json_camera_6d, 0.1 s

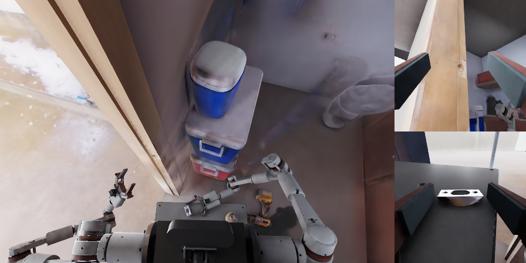R -48 478 1238, -92 39 -4, -37 -82 44, 66. L -295 198 878, 53 -67 -52, 55 73 -39, 69. Camera 1716, -2 -46 -89
{"right": {"position": [-0.048, 0.478, 1.238], "rotation": [-0.136, -0.416, -0.899, -0.370, -0.821, 0.436], "gripper": 0.066}, "left": {"position": [-0.295, 0.198, 0.878], "rotation": [-0.645, 0.080, -0.760, 0.554, 0.734, -0.392], "gripper": 0.069}}

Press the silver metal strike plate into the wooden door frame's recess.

{"right": {"position": [-0.050, 0.480, 1.239], "rotation": [-0.144, -0.415, -0.899, -0.371, -0.819, 0.437], "gripper": 0.066}, "left": {"position": [-0.295, 0.198, 0.878], "rotation": [-0.645, 0.081, -0.760, 0.554, 0.734, -0.392], "gripper": 0.070}}
